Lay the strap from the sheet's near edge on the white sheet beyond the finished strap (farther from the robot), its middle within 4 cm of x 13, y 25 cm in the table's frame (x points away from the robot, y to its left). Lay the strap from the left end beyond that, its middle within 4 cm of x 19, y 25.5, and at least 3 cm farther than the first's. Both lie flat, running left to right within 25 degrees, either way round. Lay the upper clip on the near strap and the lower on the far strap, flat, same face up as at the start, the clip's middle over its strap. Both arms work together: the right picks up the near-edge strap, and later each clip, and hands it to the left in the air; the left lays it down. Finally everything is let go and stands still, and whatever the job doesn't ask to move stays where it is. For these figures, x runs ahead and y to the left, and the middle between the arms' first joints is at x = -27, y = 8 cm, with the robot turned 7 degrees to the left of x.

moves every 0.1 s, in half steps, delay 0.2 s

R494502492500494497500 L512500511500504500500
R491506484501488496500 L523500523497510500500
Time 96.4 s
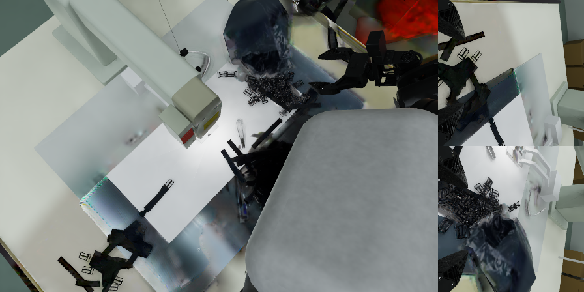C576 R568699359425558532538499592093e629641255 L417697197468558575592500539093e522644143

R475512462502474491490 L552504549494522500492e501468460
R467522444502464486490e550462531 L572504570493530502492e496458448
R456526426502452480480e555454546 L596506588492540500486
R451530411502442477485 L606506600492544500489
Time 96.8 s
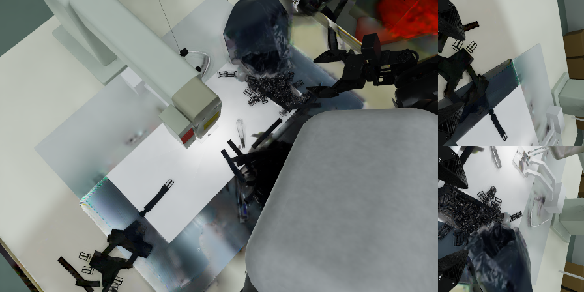C576 R565700354424561523526496596089e631640257 L423697204475559577595501530090e522642140

R444530407503440479480 L609502606492546500485
R444530410504442477486 L609502606492546500489e453482469
R444530412503440479480 L608502604492546500485e439490475
R444530415503440479486 L611504601490546502490
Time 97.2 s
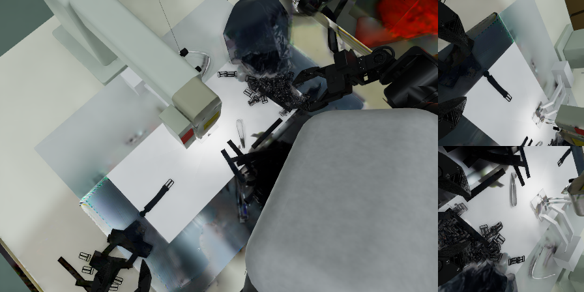C576 R555706337431573496486493599067e639633268 L442698223497564577600504501075e519638135

R455536433505444480481 L609500606492546500486
R461542444503448481487 L611498607492546500490
R478546467502458483486 L608498607493546502485
R486544482501466487491 L611496607493546502489
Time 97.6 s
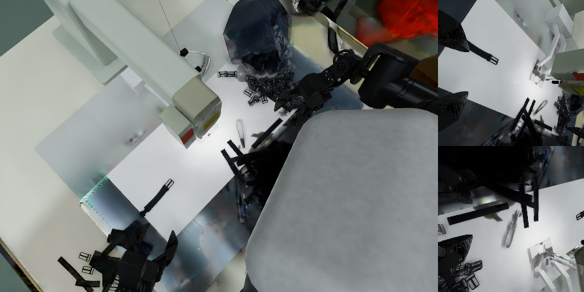C576 R545714321453584471443496582043e637632285 L466700245522571567594503466058e502640136

R495534493501478493493 L606496603493546502486
R499524499501486496500 L602496602494544500490
R501512501501492496500 L584500583494536500489
R500504503 L569498570496530502493
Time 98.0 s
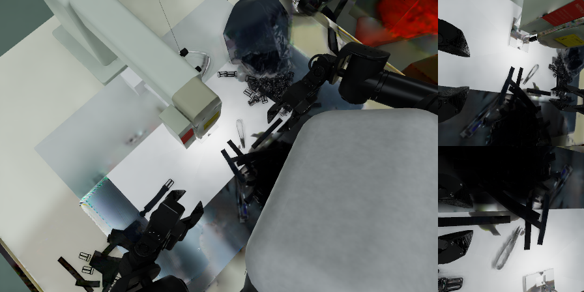C576 R543721318463586465430499572034e633633294 L484700263538575555581502442044e487648148

L547498547497520500494
L530498529499512501500
L512502511
L507500504
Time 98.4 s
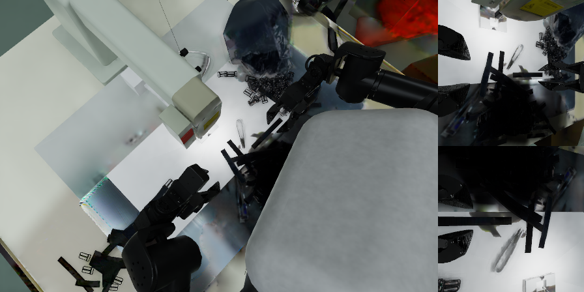C576 R543722318465587464428500570033e632634296 L496699275546576545570500428035e479653163

hold
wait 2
R501506501
R501510501
R499510501
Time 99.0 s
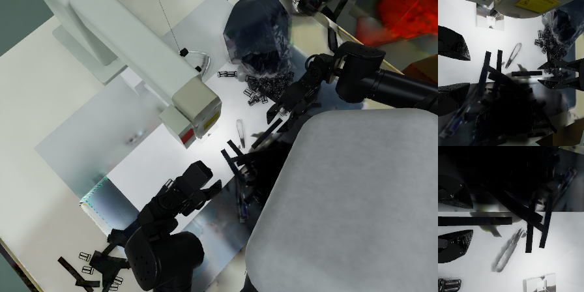C576 R543722319466587464428500570033e632634296 L497699276546577544569500427035e479654165

R497510503
R499512501
R497512500
R497512500
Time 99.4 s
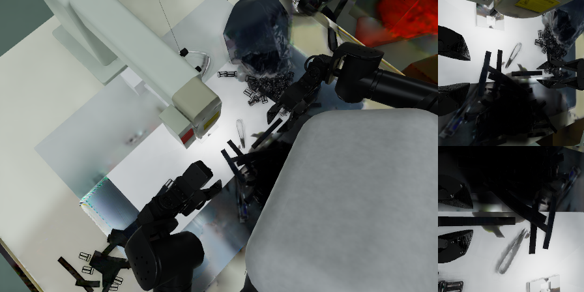C576 R544724319466587464428500570033e631634297 L497700276546577544569500427035e479654165

R497510500
R497510500
R497512500
R497512500
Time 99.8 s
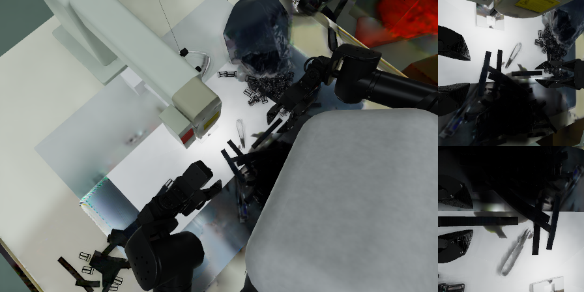C576 R544727319466587464428501570033e630635297 L497700276546577544569500427035e479654165

R497512500
R496508499
R496506499
R496506499
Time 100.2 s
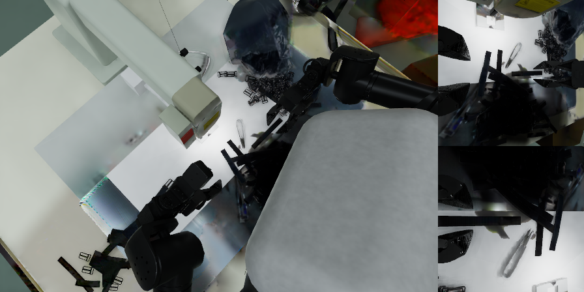C576 R544729320466587464428501570033e629636297 L497700276546577544569500427035e479654165

R499508499
R500512497
R500500500
R500500500500500500500
